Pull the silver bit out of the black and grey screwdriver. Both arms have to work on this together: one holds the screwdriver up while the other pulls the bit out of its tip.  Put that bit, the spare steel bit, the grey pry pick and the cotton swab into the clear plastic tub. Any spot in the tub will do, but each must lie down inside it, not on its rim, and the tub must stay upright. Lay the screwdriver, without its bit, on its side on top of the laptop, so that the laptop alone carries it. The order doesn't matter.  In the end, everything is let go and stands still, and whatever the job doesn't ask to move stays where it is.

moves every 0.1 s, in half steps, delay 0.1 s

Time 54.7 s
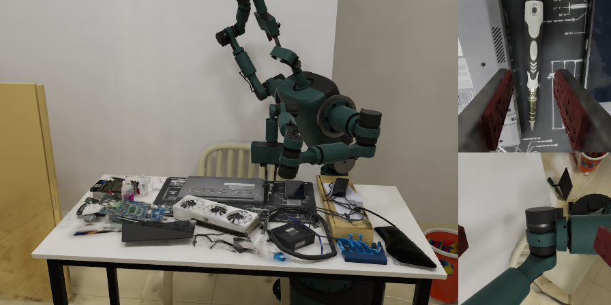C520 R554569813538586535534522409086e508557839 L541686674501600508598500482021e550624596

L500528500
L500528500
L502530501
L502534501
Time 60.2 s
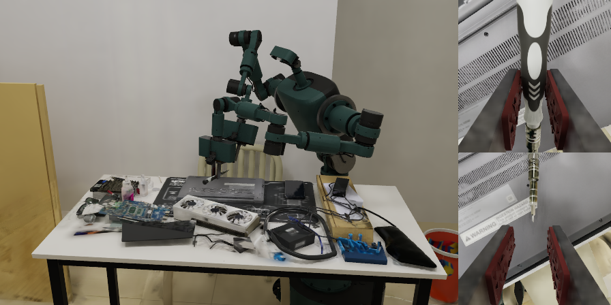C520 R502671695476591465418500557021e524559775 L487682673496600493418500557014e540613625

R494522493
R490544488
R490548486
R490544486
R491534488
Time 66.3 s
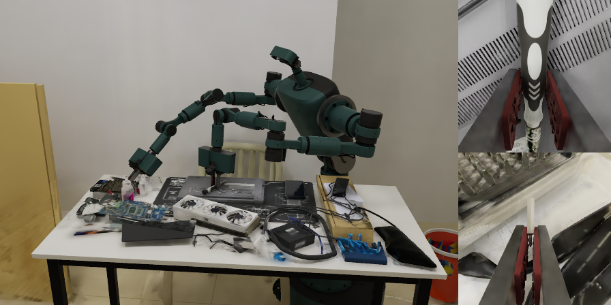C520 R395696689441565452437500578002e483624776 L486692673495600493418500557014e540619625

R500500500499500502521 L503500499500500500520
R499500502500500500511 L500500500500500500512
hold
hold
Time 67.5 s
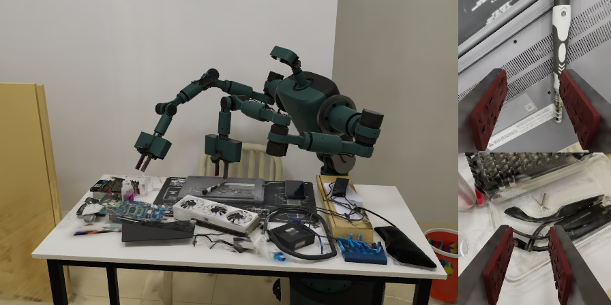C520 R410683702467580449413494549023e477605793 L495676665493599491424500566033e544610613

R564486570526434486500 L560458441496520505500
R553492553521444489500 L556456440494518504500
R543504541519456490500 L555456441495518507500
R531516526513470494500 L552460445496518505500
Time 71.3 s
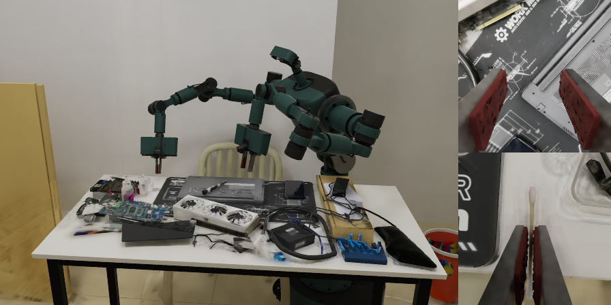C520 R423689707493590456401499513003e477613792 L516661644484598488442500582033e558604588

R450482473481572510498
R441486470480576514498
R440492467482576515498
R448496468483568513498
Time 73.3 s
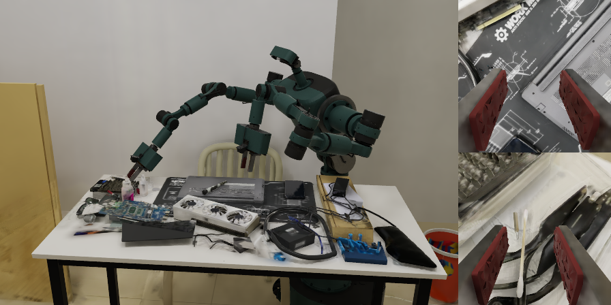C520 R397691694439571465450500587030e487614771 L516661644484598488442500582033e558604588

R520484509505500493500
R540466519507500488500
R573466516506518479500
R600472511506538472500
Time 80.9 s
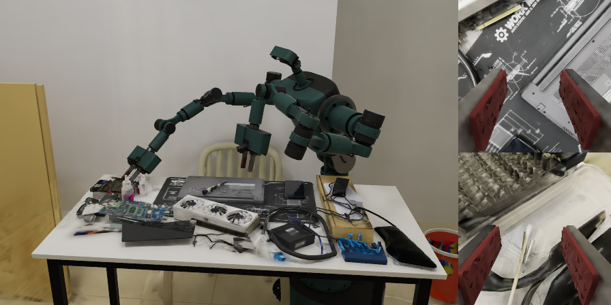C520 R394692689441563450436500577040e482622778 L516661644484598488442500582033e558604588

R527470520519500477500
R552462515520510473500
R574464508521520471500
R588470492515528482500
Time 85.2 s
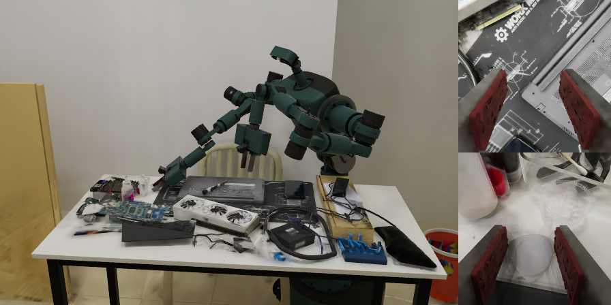C520 R424697684422562495493499600031e516619745 L516661644484598488442500582033e558604588

R483444517501484496500
R459436532502472494500
R427456548501462492500
R399482555502452488500
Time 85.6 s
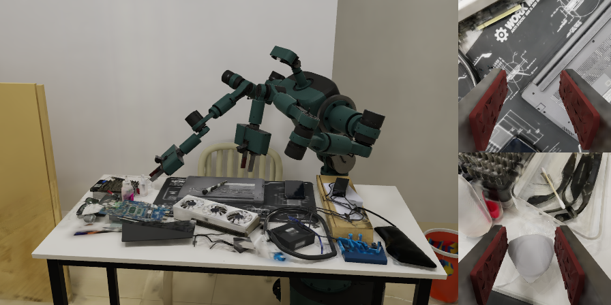C520 R416686689427565479471499596031e507605755 L516661644484598488442500582033e558604588

R398494558502454488500
R405498550500458487500
R421514531498476495500
R438530512493492502500
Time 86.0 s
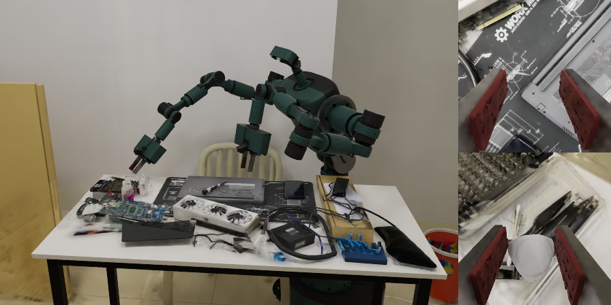C520 R394685699440570461444499583031e484608778 L516661644484598488442500582033e558604588

R462532493494496504500
R474534489494500504500
R486518491
R499506497
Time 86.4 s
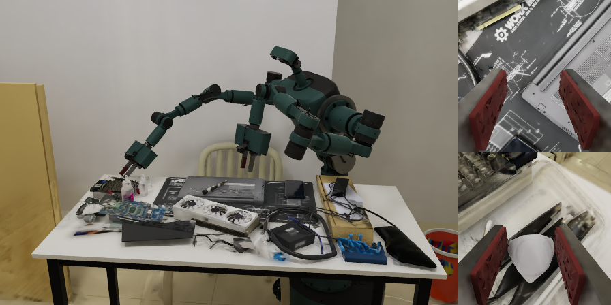C520 R390692698439567458443500582031e481621781 L516661644484598488442500582033e558604588

hold
hold
hold
hold
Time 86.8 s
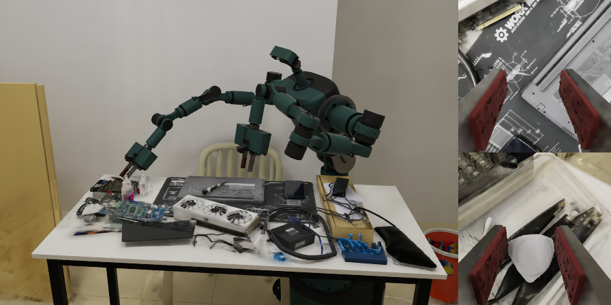C520 R389692697439567457443500582031e481622781 L516661644484598488442500582033e558604588

R500502500500500500514
R500502500500500500514
R500500500500500500505
hold
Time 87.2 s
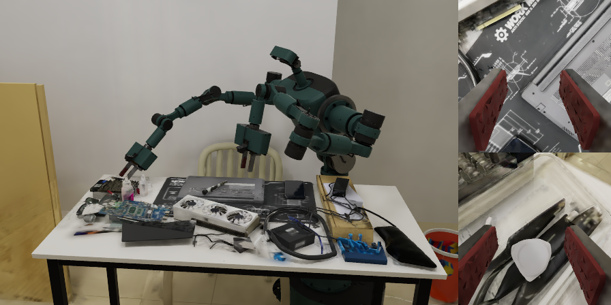C520 R389692697439567457443500582044e481621781 L516661644484598488442500582033e558604588

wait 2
R512480509504500495500
R524460517508500490500
R530444524509500488500
R533434527509500488500
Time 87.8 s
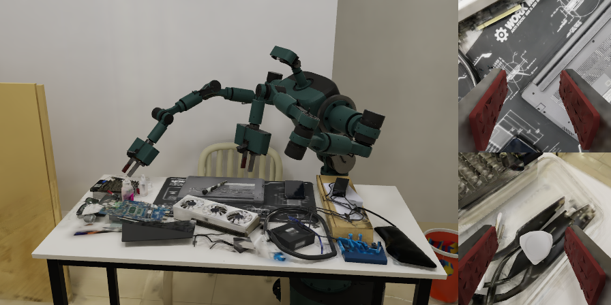C520 R394685700444573460442500582044e481613782 L516661644484598488442500582033e558604588

R525448518507500492500
R517466512505500493500
R509482505
R502496501
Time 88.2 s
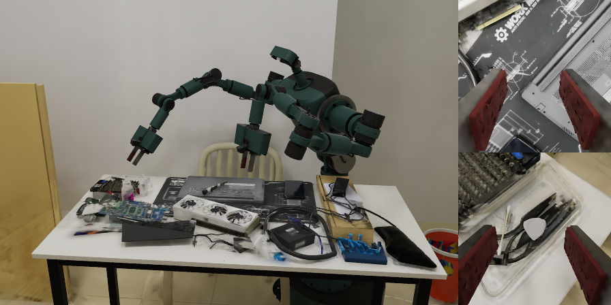C520 R398677703448577463442500582044e481603785 L516661644484598488442500582033e558604588

R500500500
hold
hold
hold
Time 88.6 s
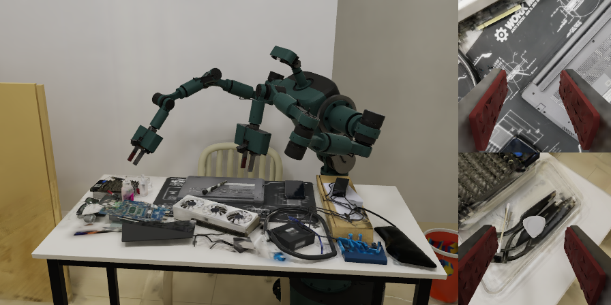C520 R398677703448577463442500582044e481603785 L516661644484598488442500582033e558604588

hold
hold
hold
hold
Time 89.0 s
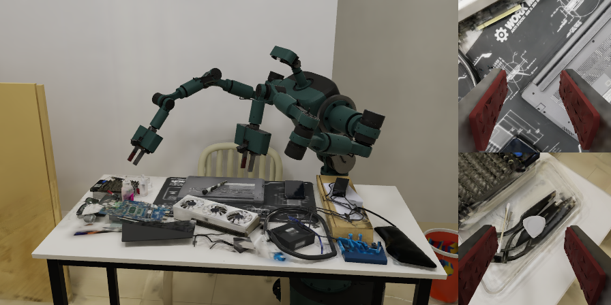C520 R398677703448577463442500582044e481603785 L516661644484598488442500582033e558604588

hold
hold
hold
hold
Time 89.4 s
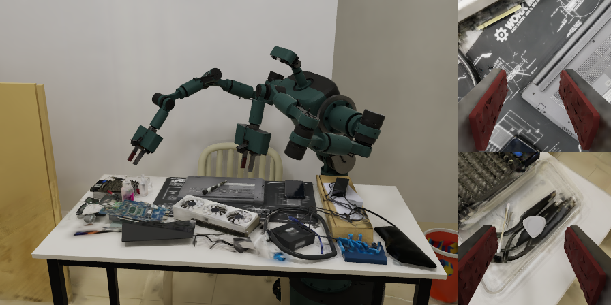C520 R398677703448577463442500582044e481603785 L516661644484598488442500582033e558604588

done
